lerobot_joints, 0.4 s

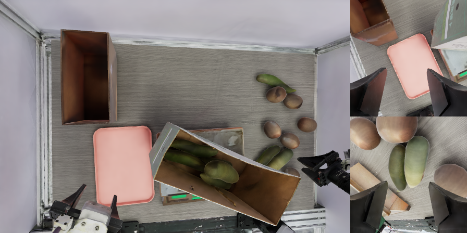R joints -41 88 67 -57 -23 12, 257 -433 117, 40 17 -90, -69 -59 -42, 65. L joints 7 78 114 -79 23 20, 283 290 381, 71 -29 -64, -38 -93 0, 65. Camera 455 204 852, -1 -17 -99, 0 -99 17
{"right_j1.pos": -41.4, "right_j2.pos": 88.5, "right_j3.pos": 67.0, "right_j4.pos": -56.5, "right_j5.pos": -22.5, "right_j6.pos": 12.4, "right_grip.pos": 75, "left_j1.pos": 7.4, "left_j2.pos": 77.9, "left_j3.pos": 113.8, "left_j4.pos": -79.1, "left_j5.pos": 22.9, "left_j6.pos": 20.0, "left_grip.pos": 74}

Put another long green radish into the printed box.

{"right_j1.pos": -41.5, "right_j2.pos": 88.8, "right_j3.pos": 66.6, "right_j4.pos": -56.8, "right_j5.pos": -21.5, "right_j6.pos": 12.6, "right_grip.pos": 75, "left_j1.pos": 7.4, "left_j2.pos": 77.9, "left_j3.pos": 113.8, "left_j4.pos": -79.1, "left_j5.pos": 22.9, "left_j6.pos": 20.0, "left_grip.pos": 74}
